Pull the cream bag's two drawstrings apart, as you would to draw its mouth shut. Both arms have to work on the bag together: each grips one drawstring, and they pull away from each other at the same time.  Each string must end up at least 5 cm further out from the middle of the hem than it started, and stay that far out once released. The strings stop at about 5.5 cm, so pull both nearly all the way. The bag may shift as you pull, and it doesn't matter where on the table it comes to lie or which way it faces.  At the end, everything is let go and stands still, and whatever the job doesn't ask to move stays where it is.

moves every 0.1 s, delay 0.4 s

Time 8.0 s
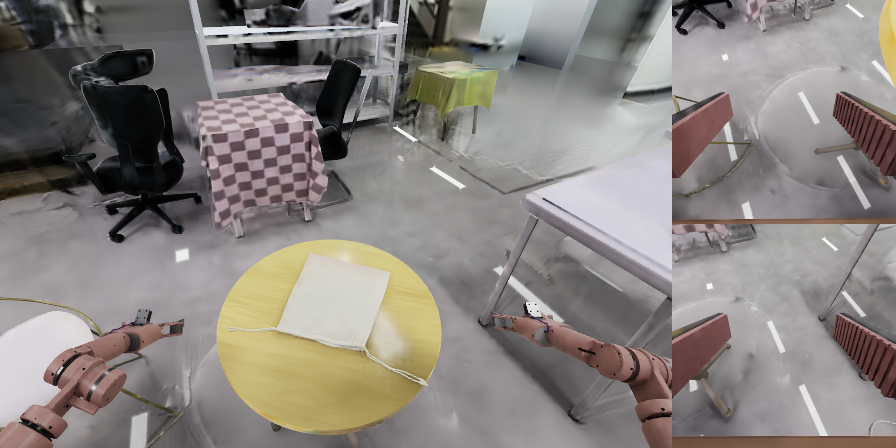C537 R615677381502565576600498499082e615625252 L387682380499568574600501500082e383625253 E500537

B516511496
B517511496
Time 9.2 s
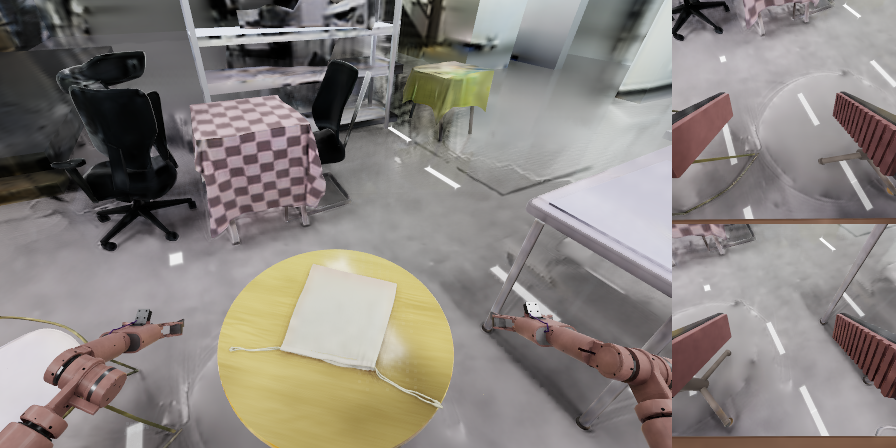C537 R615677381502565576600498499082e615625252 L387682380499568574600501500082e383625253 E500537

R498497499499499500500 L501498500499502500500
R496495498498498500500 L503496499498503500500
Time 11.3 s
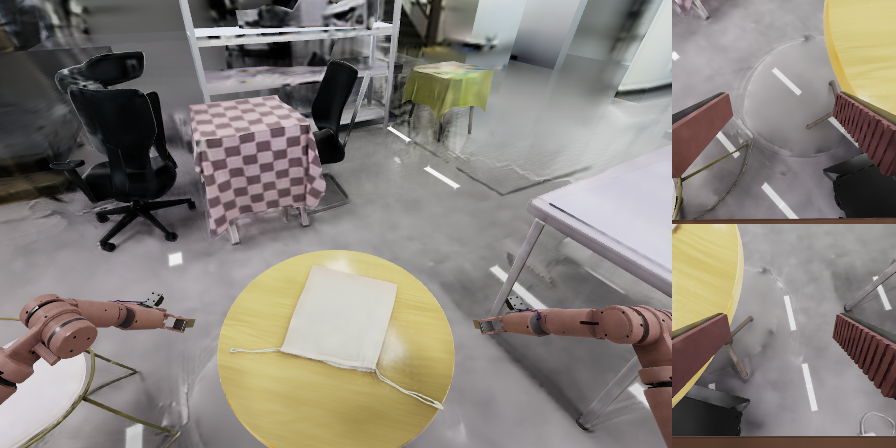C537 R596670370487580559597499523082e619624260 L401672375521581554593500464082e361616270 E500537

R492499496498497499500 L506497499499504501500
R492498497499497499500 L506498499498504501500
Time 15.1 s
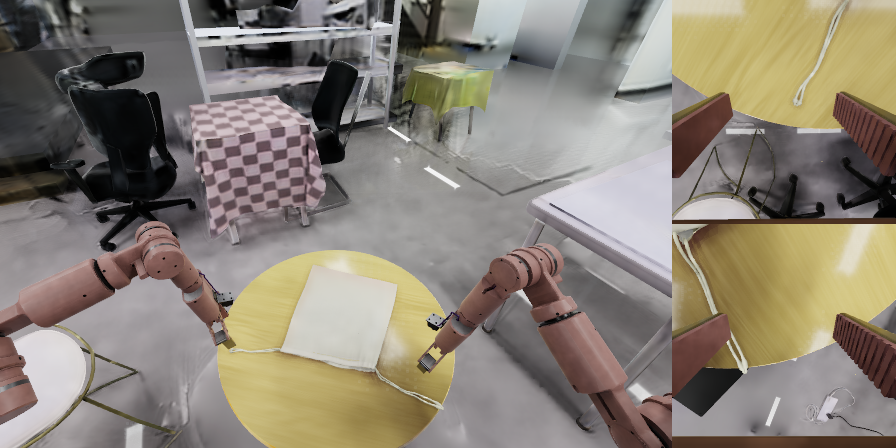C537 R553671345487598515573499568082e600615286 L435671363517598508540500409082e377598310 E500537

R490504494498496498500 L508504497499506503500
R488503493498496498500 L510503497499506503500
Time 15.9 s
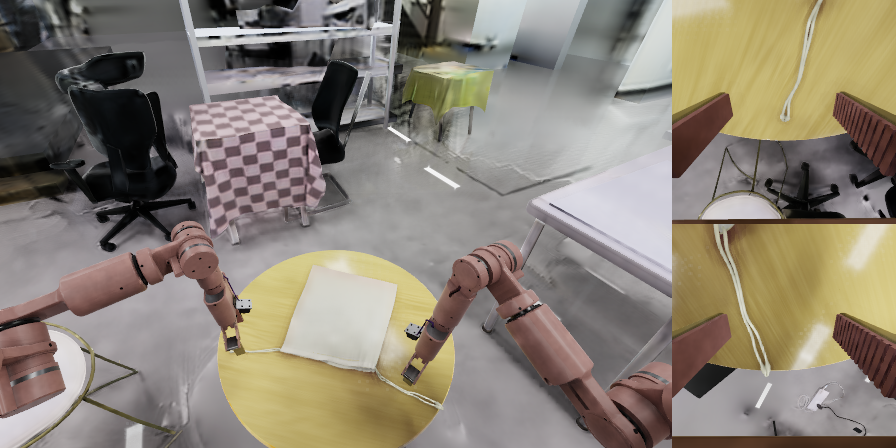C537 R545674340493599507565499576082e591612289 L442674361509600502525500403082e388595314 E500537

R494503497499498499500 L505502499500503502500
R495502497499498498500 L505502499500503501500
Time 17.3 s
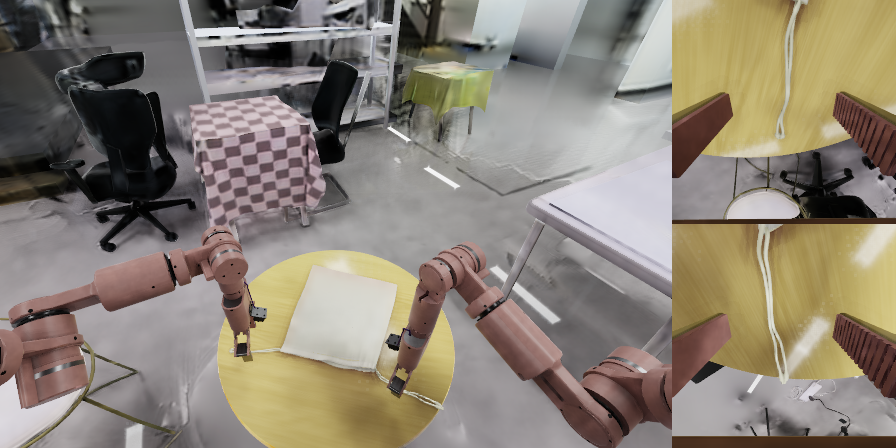C537 R538677336499600502557499582082e583608291 L448677359502600499510499401082e398592316 E500537

R498501499 L501501500
R498501499499499500500 L502501499500501501500
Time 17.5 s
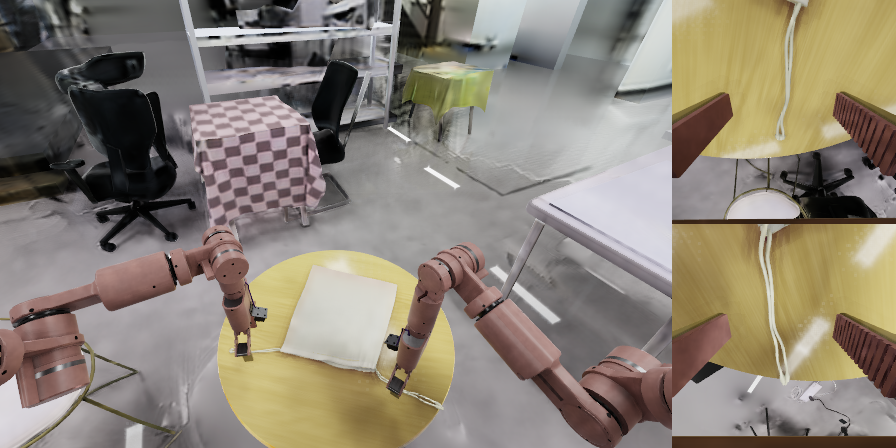C537 R537677336499600501557500582082e583608291 L448677358502600499510499400082e398592316 E500537

R498502499 L501502499
R498502499500499499500 L502501500500502500500
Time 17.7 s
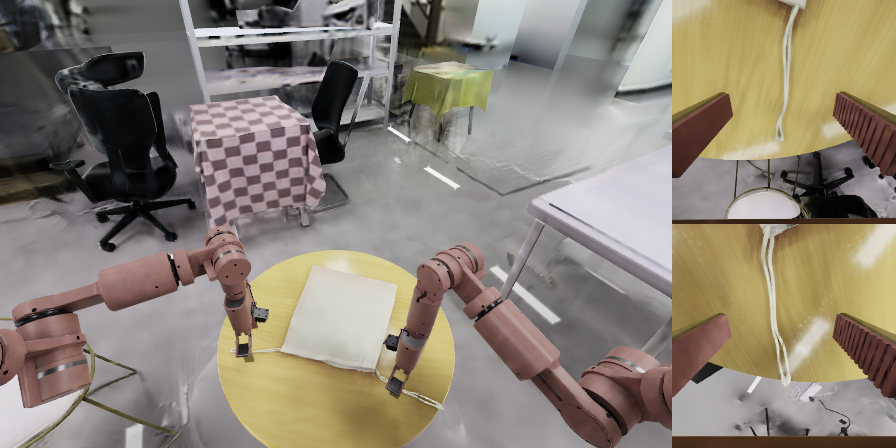C537 R537677336499600501557500582082e583608291 L449678358501600499509499400082e399592316 E500537

R498501498 L502501500
R498501499 L501501500500501501500
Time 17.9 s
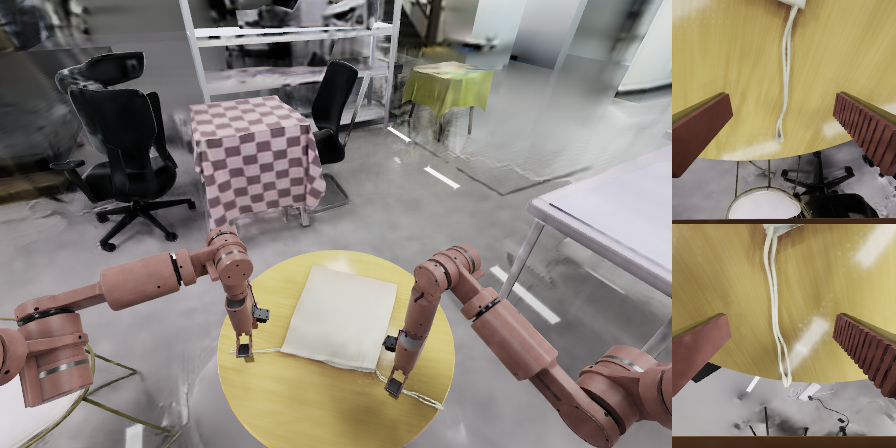C537 R536677336500600501556499583082e582608291 L449678358501600499509499400082e400592316 E500537

hold
hold
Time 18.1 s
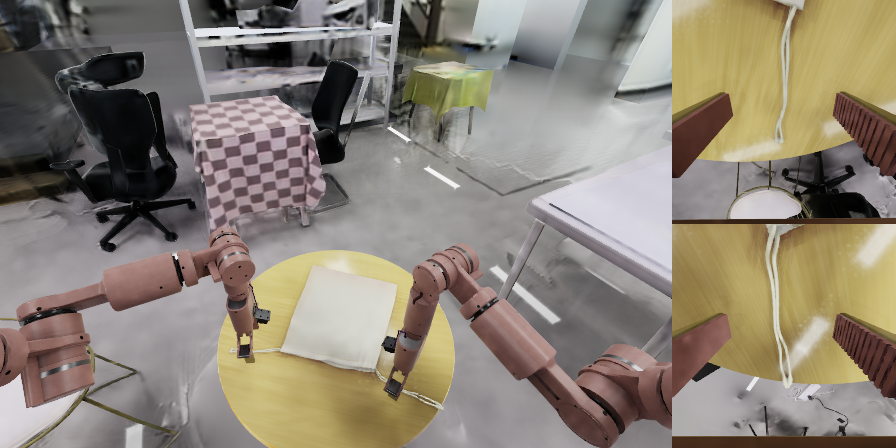C537 R536678336500600501556500583082e582608292 L449678358500600499508499400082e400592316 E500537

hold
hold
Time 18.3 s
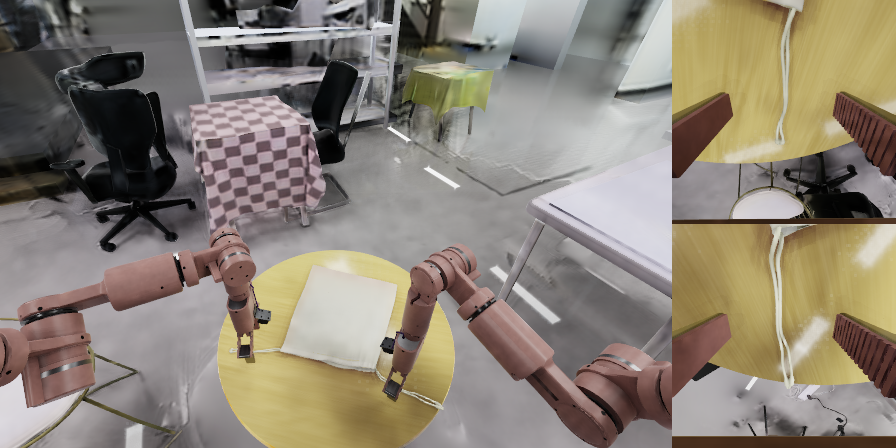C537 R535678335500600500555500583082e581608291 L449679358500600499507499400082e401591316 E500537

R500500499500500500481 L500501499500500500482
R499501498499500499481 L500502499500500500482
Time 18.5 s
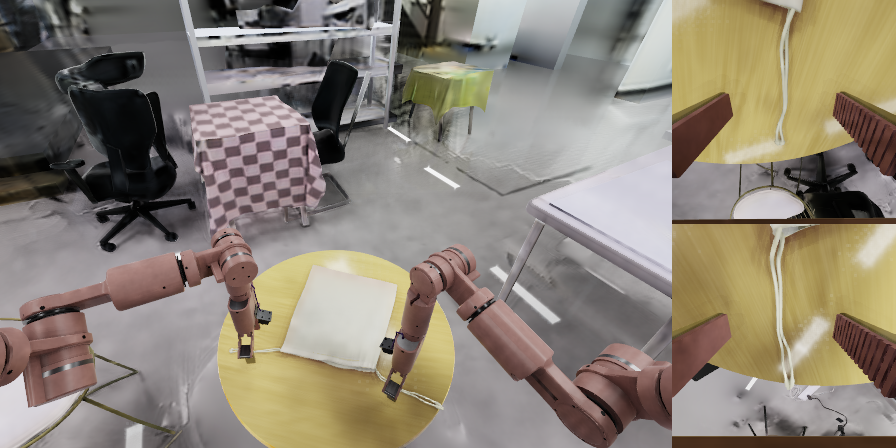C537 R535678335500600500555500583082e581608291 L450679358500600499506499400082e401591316 E500537

R499502499500500499488 L500501499500500500488
R499501499500500500482 L500501499500500500482
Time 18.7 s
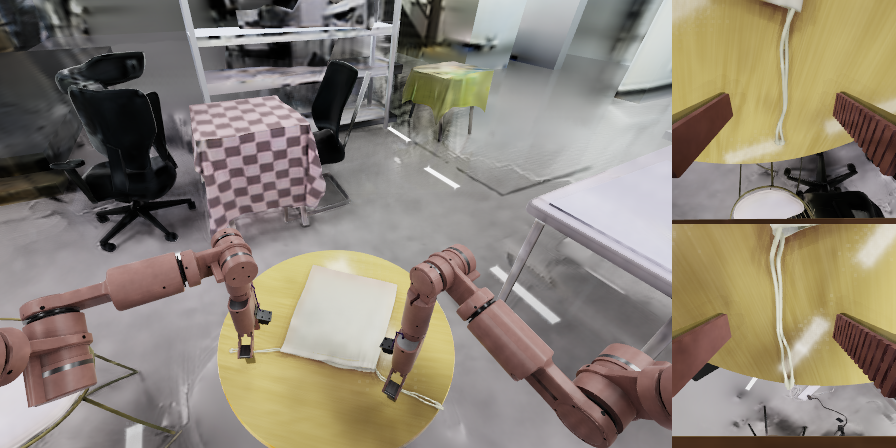C537 R535678335500600500555500583082e581608291 L450679358500600499506499400082e401591316 E500537

R500502499500500500483 L500503499500500500483
R500502499500500500489 L500502499500500500489
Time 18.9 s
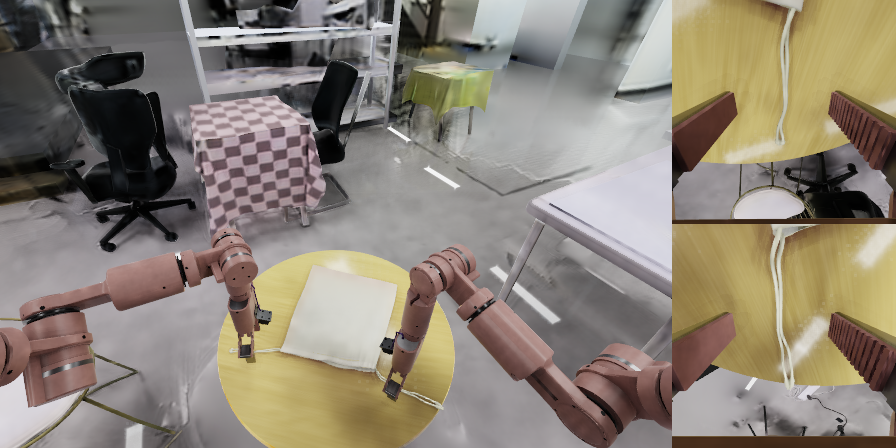C537 R535678335500600500555500583070e581607291 L449679358499600499506499400070e401591316 E500537

R499502499500500500482 L500502499500500500482
R499502499500500500483 L500503500500500500482
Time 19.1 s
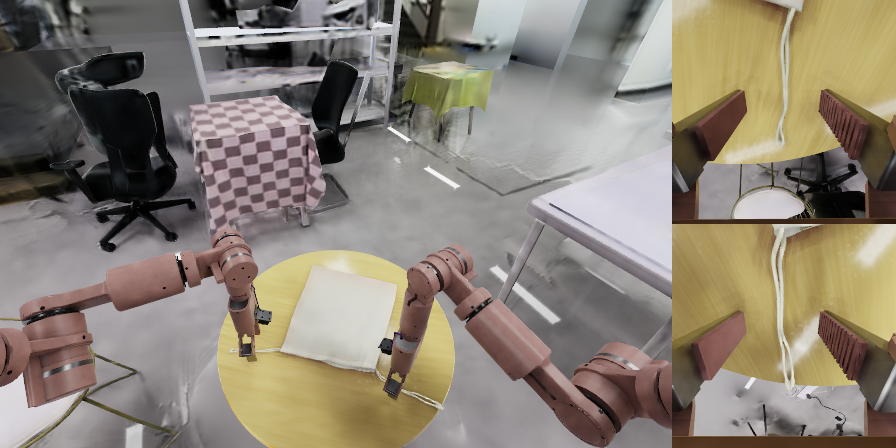C537 R535678335501600500555499584062e580607292 L449679358499600499506499400063e401591316 E500537

R500502499500500500489 L500503500500500500490
R500503499 L500502499
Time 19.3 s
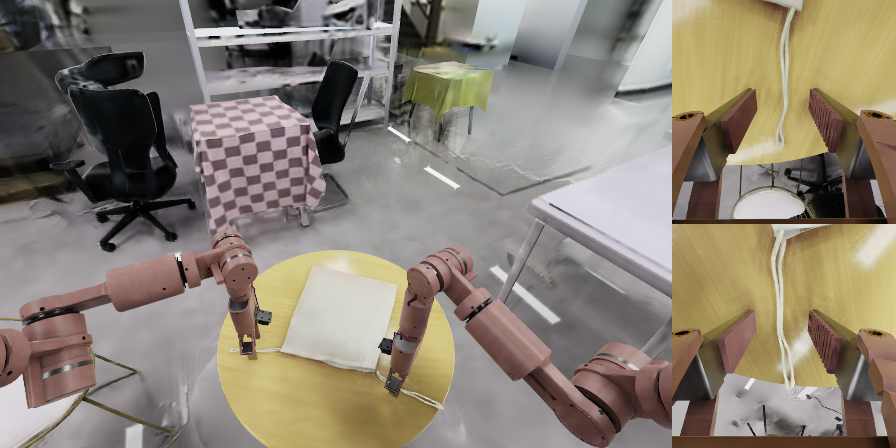C537 R535679335501600501555499584046e580607291 L449679358500600500506500400046e401592316 E500537

R500503499 L500502499
R500502500 L500503500
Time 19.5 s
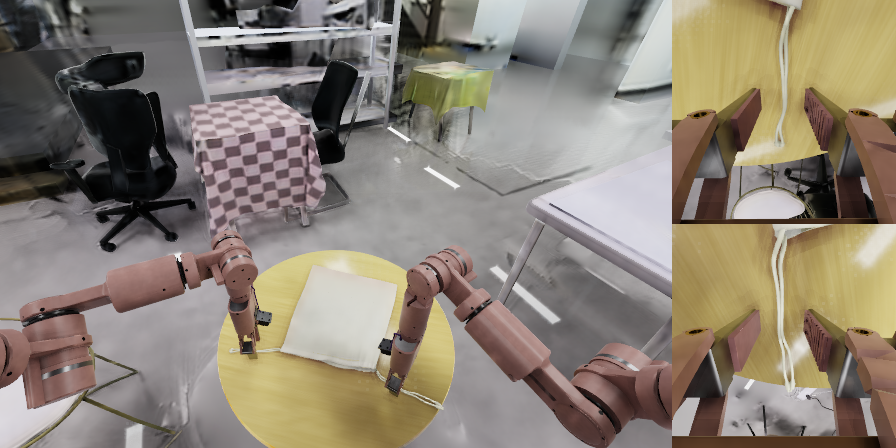C537 R535679335501600501555499584034e580607291 L450680358500600500506500400034e401592316 E500537

R500502500 L501502500
R500502500 L500502500
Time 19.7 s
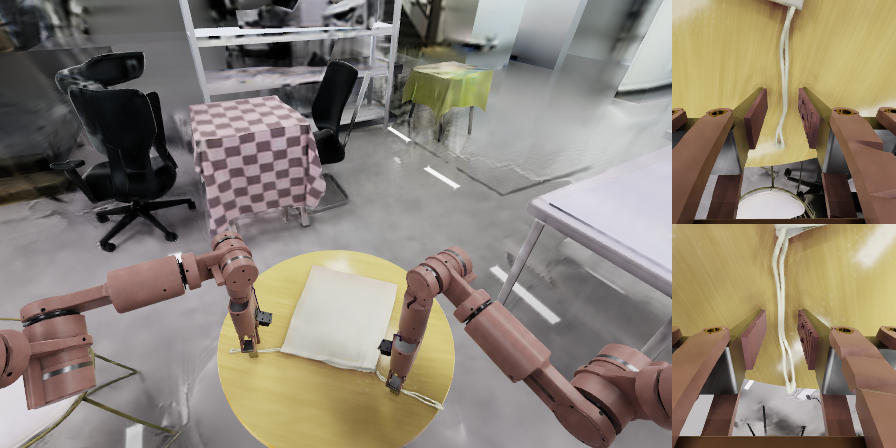C537 R535679335501600501555499584028e580607291 L450680358500600500506500400028e401592316 E500537

R500502500 L500503500
R500503500 L500503499
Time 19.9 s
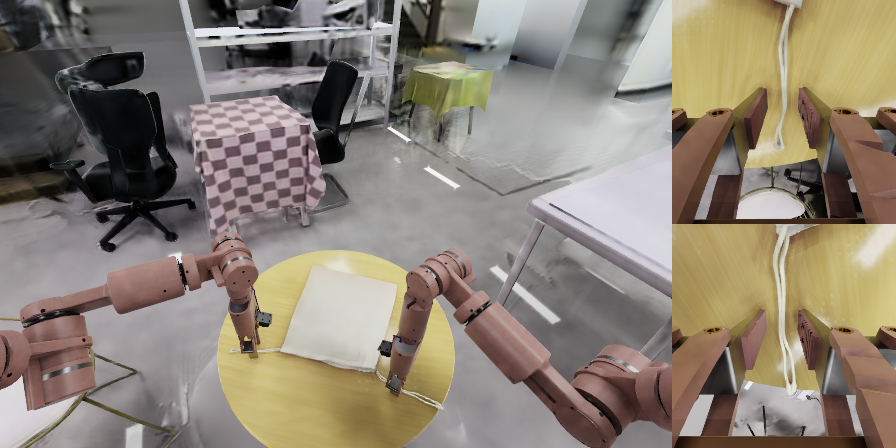C537 R535680335501600501555499584028e580608291 L450680358500600500506500400028e401592316 E500537

R500502499 L500502499
R500502499 L500502500
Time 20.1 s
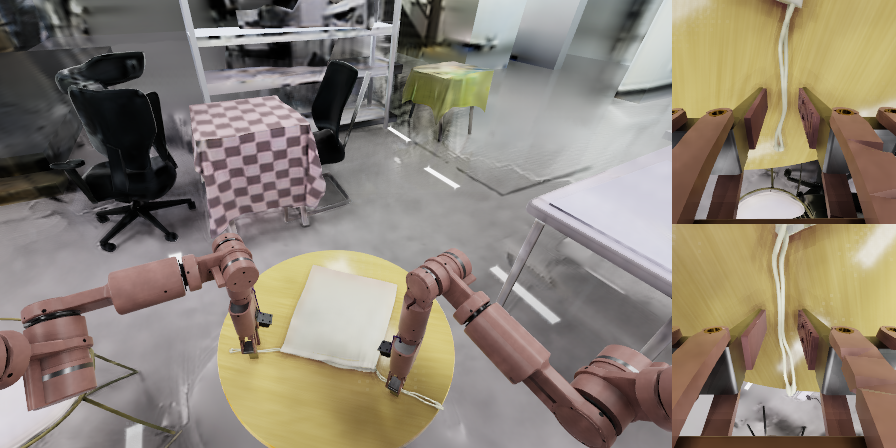C537 R535681335501600501555499584028e580608291 L450681358500600500506500400028e402592316 E500537

R500500500 L500500500
R500500500 L500500500
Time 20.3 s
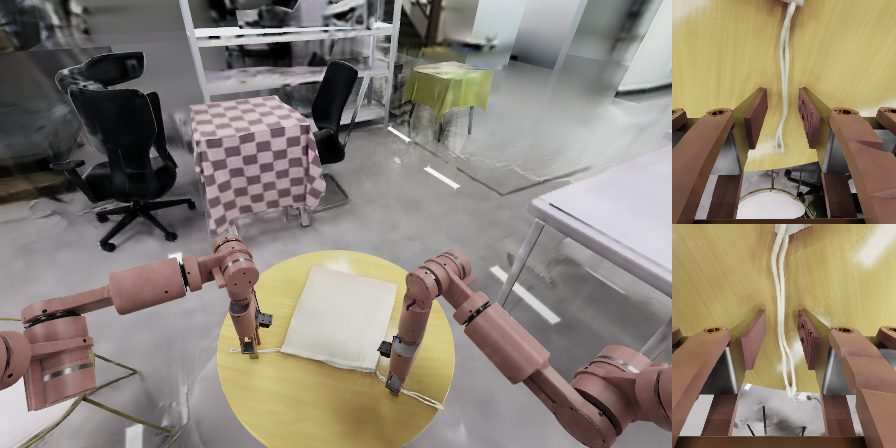C537 R535681335501600501555499584028e580608291 L450682358500600500506500400028e402592316 E500537

L499500500
R500499500 L499499500
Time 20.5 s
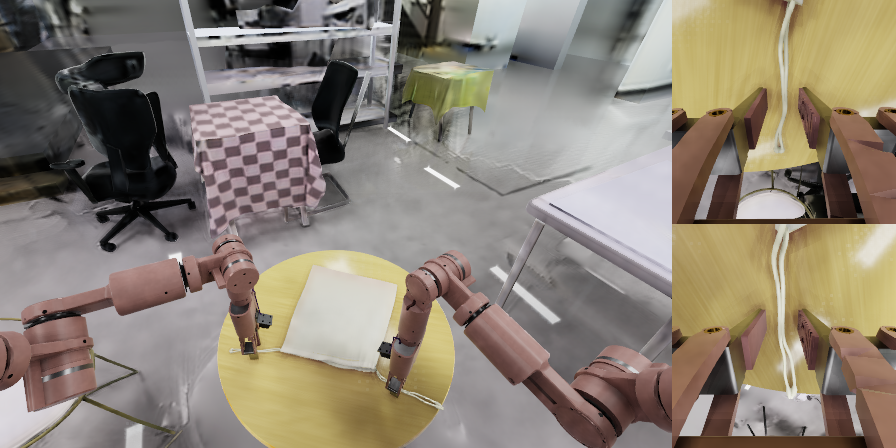C537 R535682335501600501555499584028e580608291 L450682358500600500506500400028e402592316 E500537

R500498499
hold
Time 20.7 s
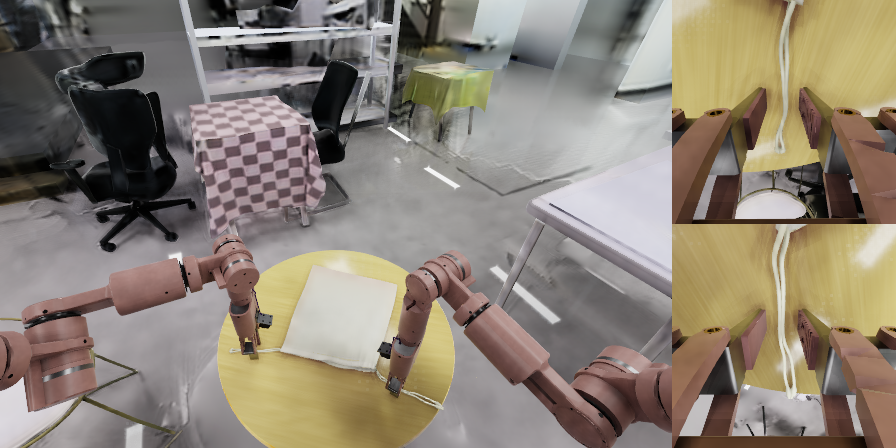C537 R535682335501600501554499584028e580608291 L450682358500600500505500400029e402592316 E500537

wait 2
L501499498500500500495
R500499500 L500498497500500500495
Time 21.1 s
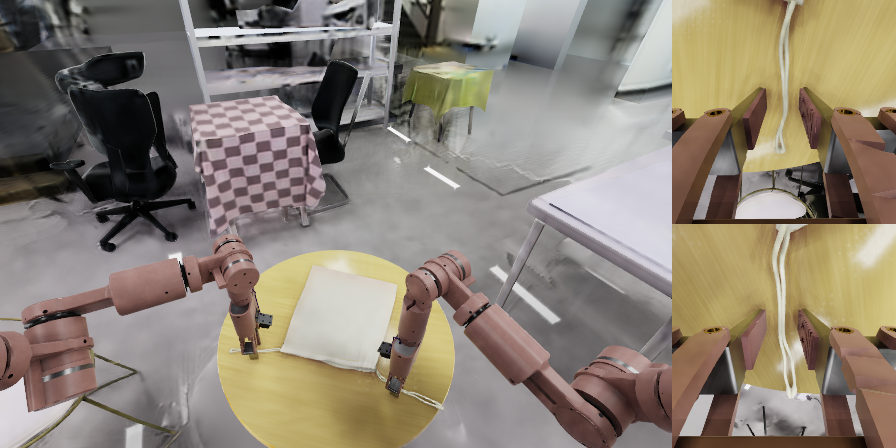C537 R535681335501600501555499584028e580608291 L450682358500600500505500400029e402592316 E500537

R500499500500500500471 L500499499500500500472
R500500500500500500471 L500500500500500500475
R500500500500500500485 L500500500500500500488
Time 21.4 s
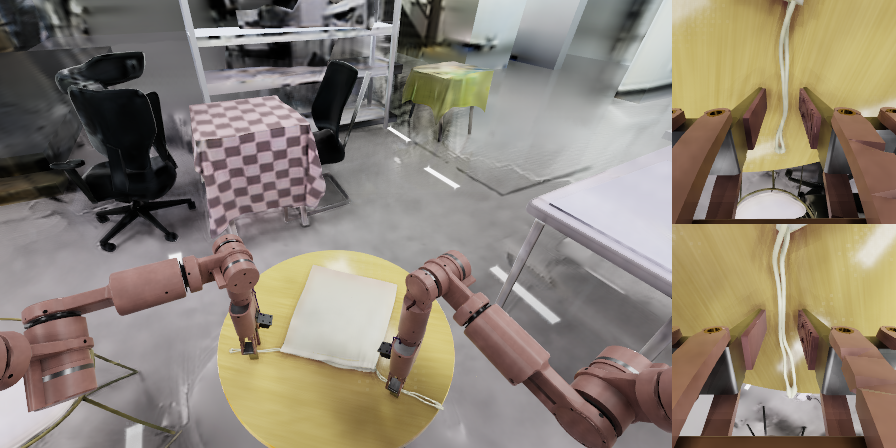C537 R535681335501600501555499584028e580608291 L450682358500600500505500400028e402592316 E500537

R500500500500500500493 L500500500500500500494
R500500500500500500493 L500500500500500500494
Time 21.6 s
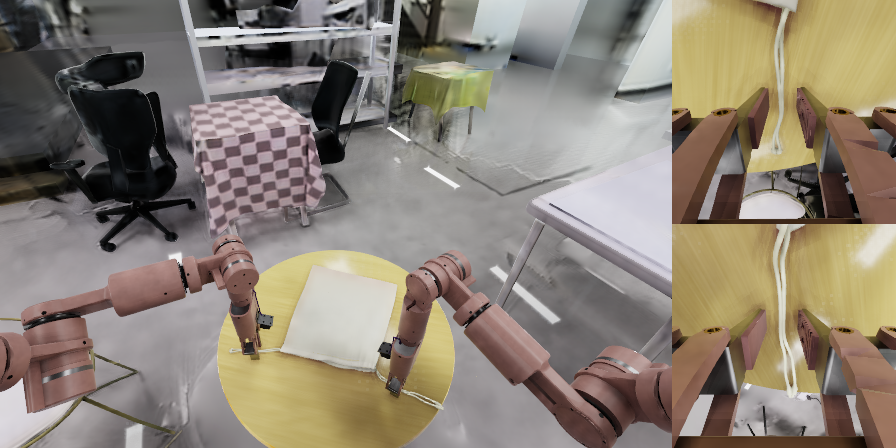C537 R535681335501600501555499584022e580608291 L450681357500600500505500400019e402593315 E500537

R500500500500500500493 L500500500500500500495
R502499499 L498499501
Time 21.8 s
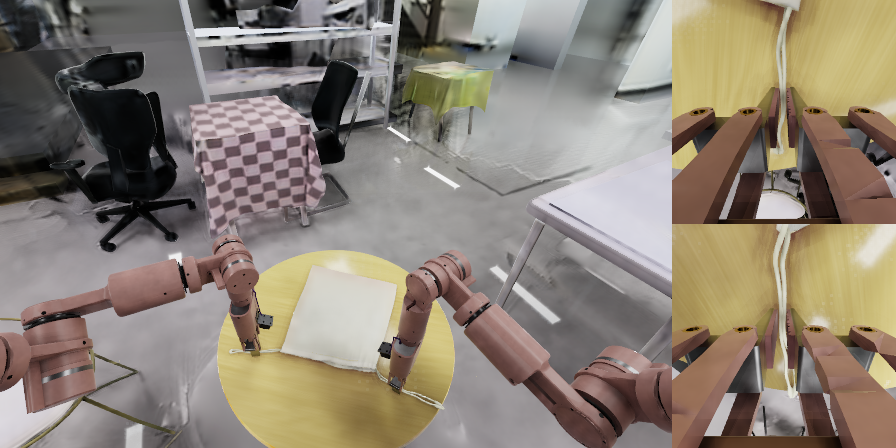C537 R535681335501600501555499584008e580608291 L450681357500600500505500400006e402593315 E500537

R504497499 L496498501
R507498498 L492498502
R511500498 L489500502
R507501499 L493501501
